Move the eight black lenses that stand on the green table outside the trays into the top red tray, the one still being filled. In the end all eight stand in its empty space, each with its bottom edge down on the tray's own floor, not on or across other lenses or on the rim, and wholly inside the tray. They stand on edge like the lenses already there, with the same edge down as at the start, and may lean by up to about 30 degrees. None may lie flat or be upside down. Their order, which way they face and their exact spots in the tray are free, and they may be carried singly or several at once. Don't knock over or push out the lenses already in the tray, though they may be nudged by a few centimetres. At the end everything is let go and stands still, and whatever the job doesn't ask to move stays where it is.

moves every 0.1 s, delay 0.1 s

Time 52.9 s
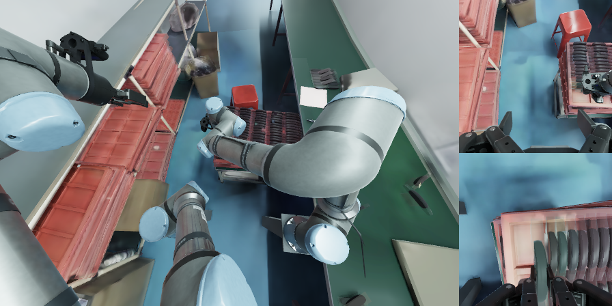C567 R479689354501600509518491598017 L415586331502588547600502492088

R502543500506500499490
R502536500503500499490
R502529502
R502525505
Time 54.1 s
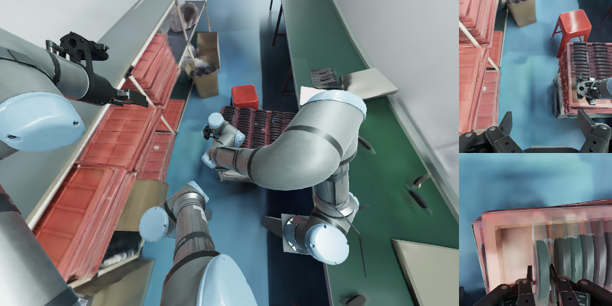C567 R479704355502599515518485597022 L415586331502588547600502492088

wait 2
R500494498
R500488498
R499480497
R498473496
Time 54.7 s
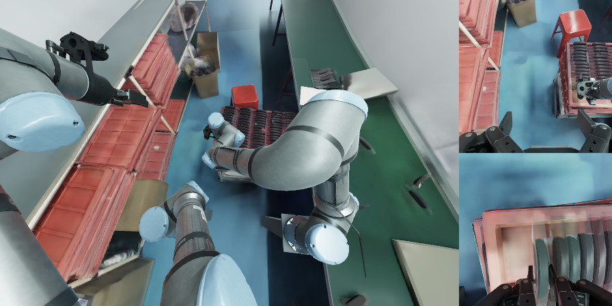C567 R480702355503599515518485597022 L415586331502588547600502492088

R502458493
R505445491
R525431488500501500513
R543422485500502500513
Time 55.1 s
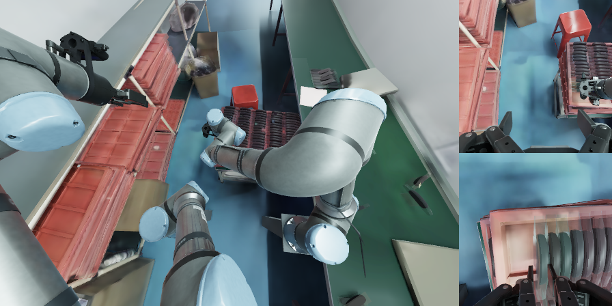C567 R481692353503599515518485597022 L415586331502588547600502492088

R568428484500504501513
R587436484499506501513
R602451485499509501500
R611463486499511501500
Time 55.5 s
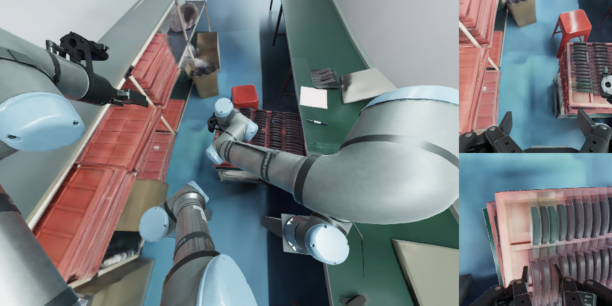C567 R497675350503599514521485597035 L415586331502588547600502492088

R617473487498513501500
R620480488498515502500
R621484488498516502500
R621486488498518502500
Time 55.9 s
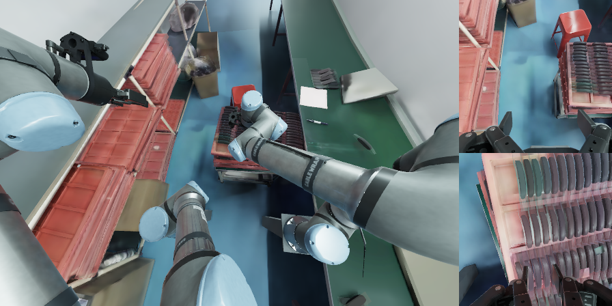C567 R526669348503599513532487594035 L415586331502588547600502492088

R621487488498519502500
R622487488497520502500
R622487488497521502500
R622487488497522503500
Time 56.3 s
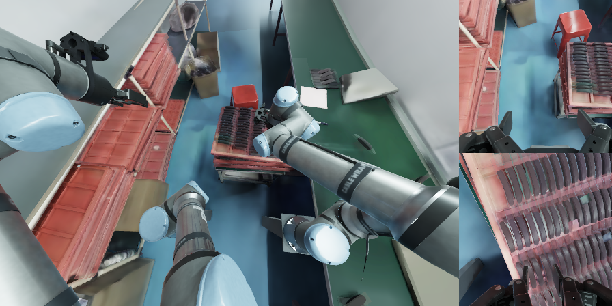C567 R555666345504599510547490588035 L415586331502588547600502492088

R622487488497522503500
R622487488497523503500
R622487488497523503500
R621486488497523502500
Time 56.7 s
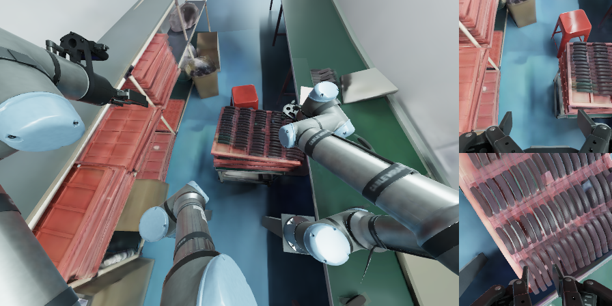C567 R585663343503600506563493577035 L415586331502588547600502492088

R621486489498522502500
R622486489497521502500
R622487489497520502500
R622487489498519502500
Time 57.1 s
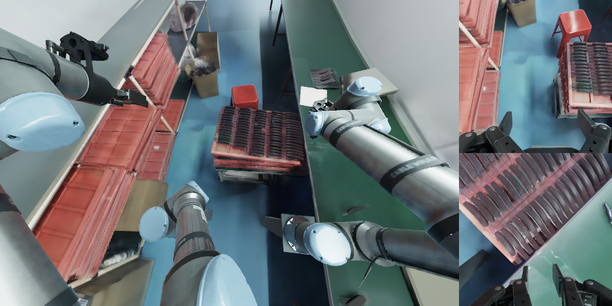C567 R614660341502600504576496565035 L415586331502588547600502492088

R622487489498518502500
R623487489498516502500
R623489489498514502500
R623491489498513502500
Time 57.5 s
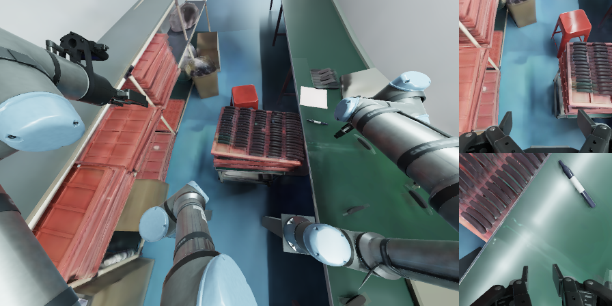C567 R643657339501600502585498553035 L415586331502588547600502492088

R619498489499510501500
R615504489499508501500
R598515491500505500500
R582524492500503500500
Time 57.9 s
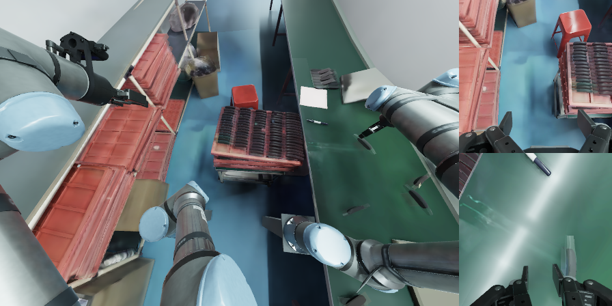C567 R672656336500600500589500546035 L415586331502588547600502492088

R557528495
R537528497
R522521499
R512514500
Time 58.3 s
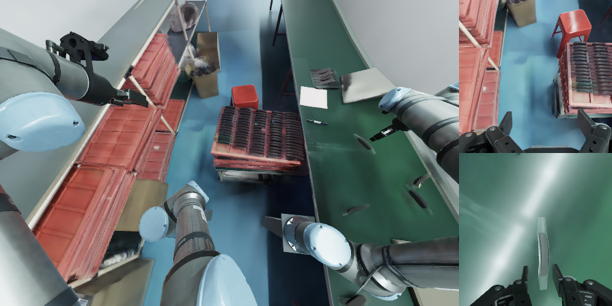C567 R685663335500600500590500544035 L415586331502588547600502492088

R506507501
R503503501
R502501501
hold
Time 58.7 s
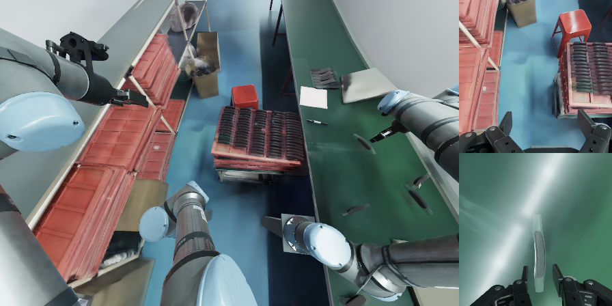C567 R686665335500600500590500544035 L415586331502588547600502492088

hold
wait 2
R499506501
R499513502
R499526503
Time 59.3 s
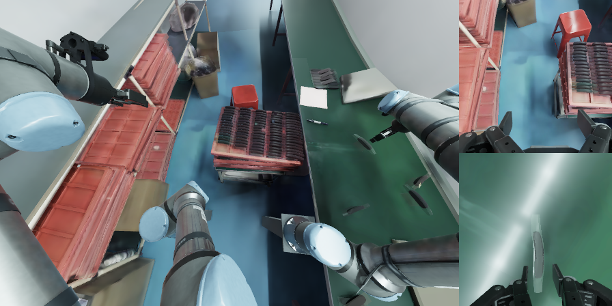C567 R686665336500600501590499544035 L415586331502588547600502492088

R498538503499501501500
R498538503
R498536502
R498526501
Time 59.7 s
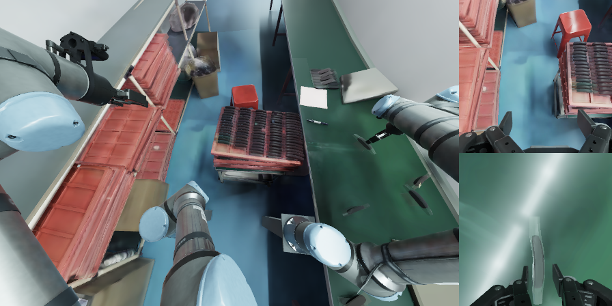C567 R687673336500600500590500544035 L415586331502588547600502492088

R498517500
R498510500
R498505500
R498503500500500500464
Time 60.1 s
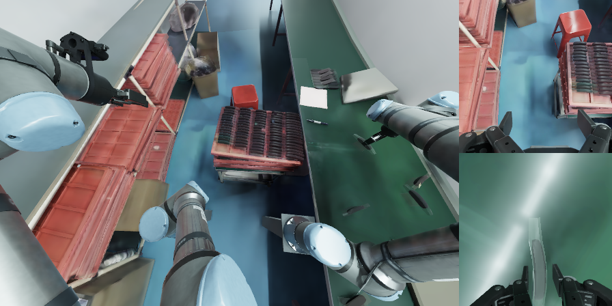C567 R686677336500600500590500544035 L415586331502588547600502492088

R499501500500500500464
R499499500500500500464
hold
R500498500500500500476
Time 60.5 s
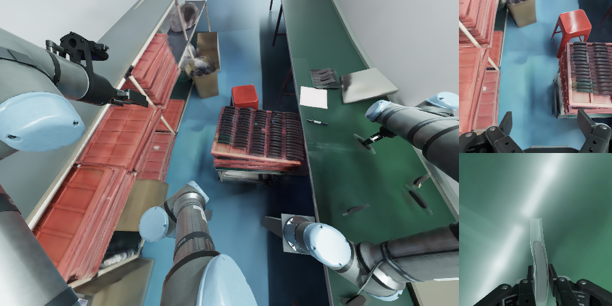C567 R686678336500600500590500544017 L415586331502588547600502492088

R500498500500500500483
R500498499500500500483
R500498499500500500483
hold
hold
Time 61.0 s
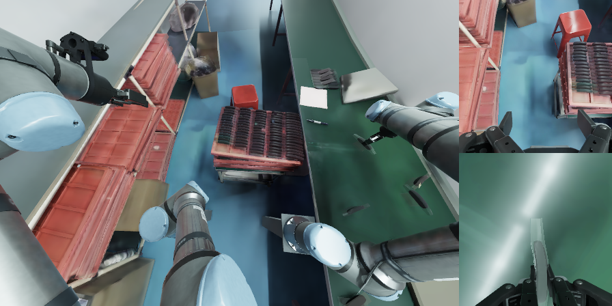C567 R686677336499600500590501544017 L415586331502588547600502492088

hold
hold
R501492500
R501484500
R501463500
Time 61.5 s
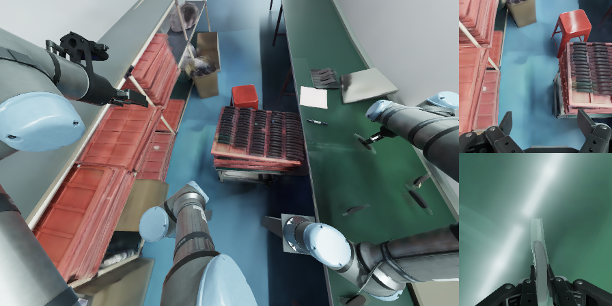C567 R686676336500600500590501544017 L415586331502588547600502492088

R501443500
R485426501
R469415502
R440429504500498500490
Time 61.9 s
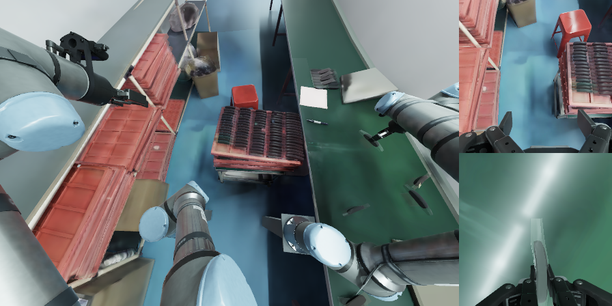C567 R684662336500600500590500544017 L415586331502588547600502492088

R415447506500496500490
R397471507500493500490
R385490506500491500490
R380503506500489500490
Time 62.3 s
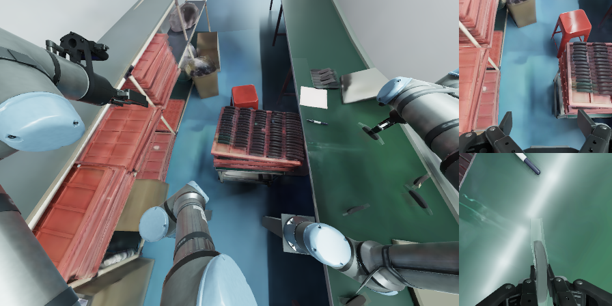C567 R664650338500600500588500547017 L415586331502588547600502492088

R378510507500487500490
R377514507500484500490
R377516507500482500490
R377517507500480500490
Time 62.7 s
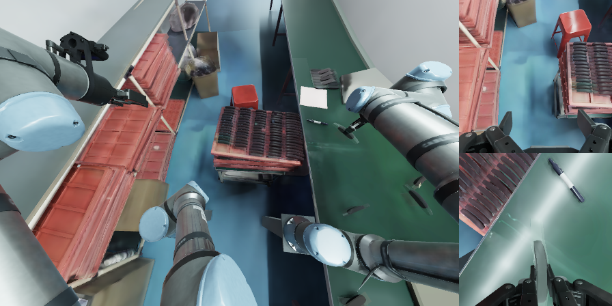C567 R634652340500600500582500557017 L415586331502588547600502492088

R376518506500479500490
R376518506500478500490
R376519506500477500490
R376519506500477500490
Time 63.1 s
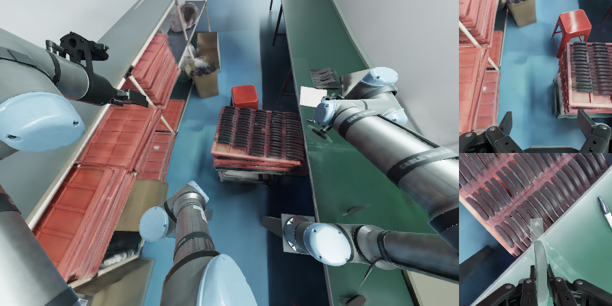C567 R605656341500600500571500571017 L415586331502588547600502492088

R376519506500476500490
R376519506500476500490
R376519506500476500490
R376520506500477499490
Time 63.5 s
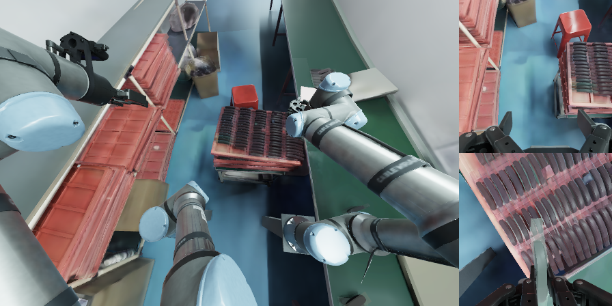C567 R575660343500600500555500583017 L415586331502588547600502492088

R376521506500477499490
R376520507500479499490
R376520508500479500490
R376520507500481500490
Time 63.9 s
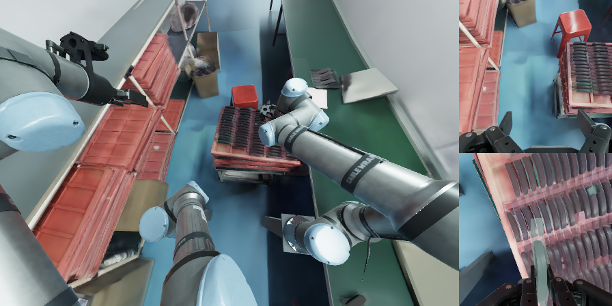C567 R545665345500600500539500592017 L415586331502588547600502492088

R375520507500483500490
R375521507500485500490
R375522507500487500490
R380525506500490500490
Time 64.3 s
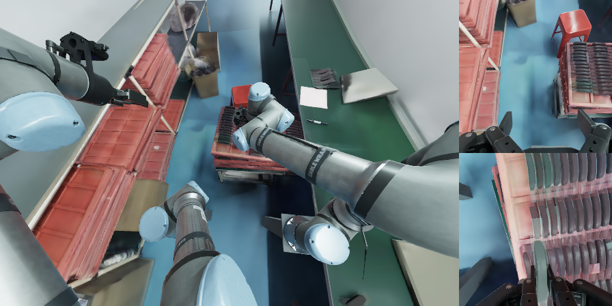C567 R515670346500600500525500597017 L415586331502588547600502492088

R384527506500492500490
R400530505500495500490
R414532504500497500490
R437531503
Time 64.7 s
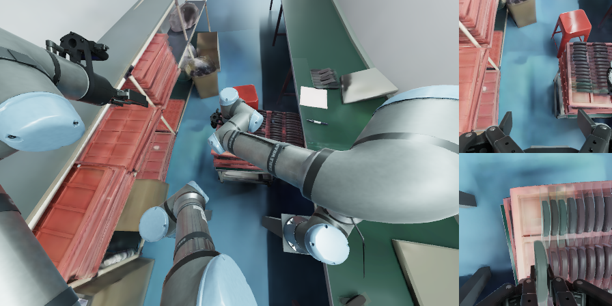C567 R489676348500600500519500598017 L415586331502588547600502492088

R457529502
R474522501
R485515501
R492509500
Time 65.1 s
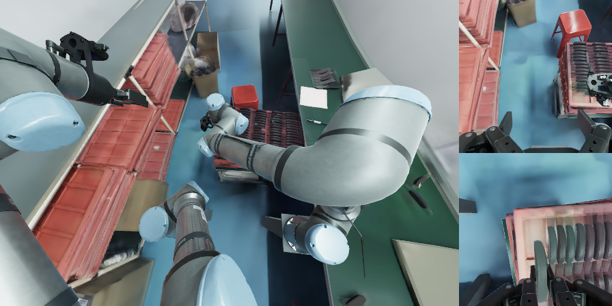C567 R479682348500600500519500598017 L415586331502588547600502492088

R496505500
R497503500
R498502500
R499502500
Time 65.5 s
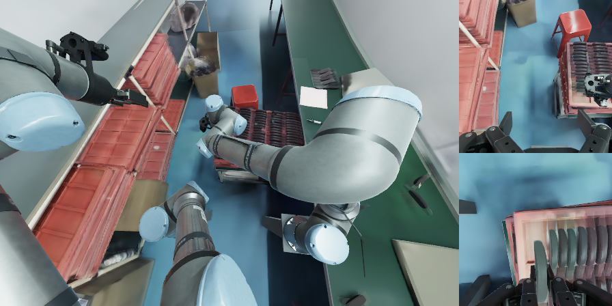C567 R478683348500600500519500598017 L415586331502588547600502492088

hold
hold
hold
hold
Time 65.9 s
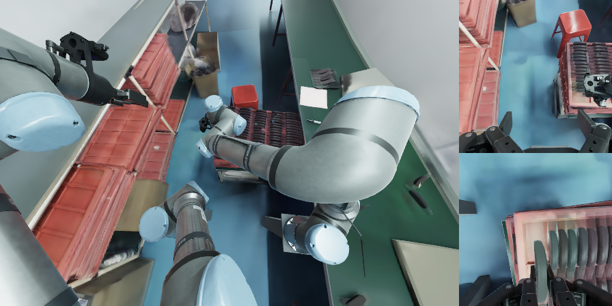C567 R478683348500600500519500598017 L415586331502588547600502492088

hold
R500506500501500500490
R500511500502500499490
R501526501507500498490
R502540501511500497490
R502547501511500498490
R502550501508500499490
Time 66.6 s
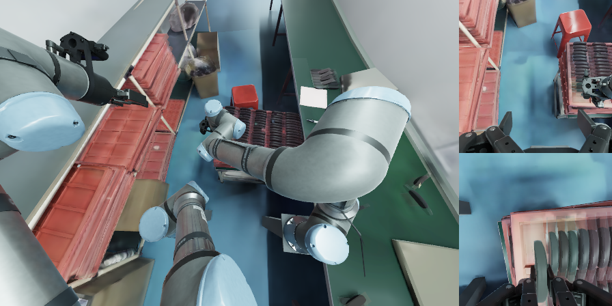C567 R478690349501600507518493598017 L415586331502588547600502492088

R502542500505500499490
R502535500
R502528502
R502523505
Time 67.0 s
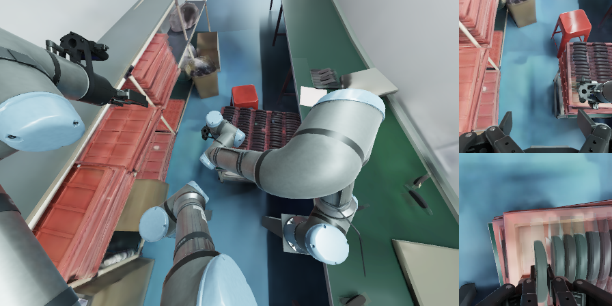C567 R478699349502599511518489598017 L415586331502588547600502492088

R502517505
R502511504
R502506504500500500514
R501503503500500500506
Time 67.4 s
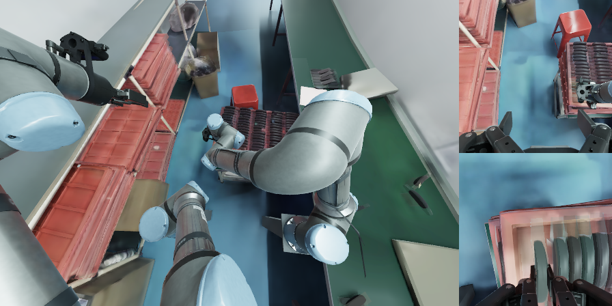C567 R478703350502599511518489598017 L415586331502588547600502492088

R501502502500500500506
R501501501500500500506
hold
hold
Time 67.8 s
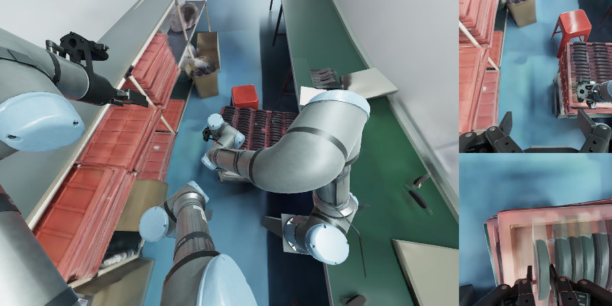C567 R479704350502599511518489598022 L415586331502588547600502492088

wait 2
R500494499
R500489498
R499481497
R499474497
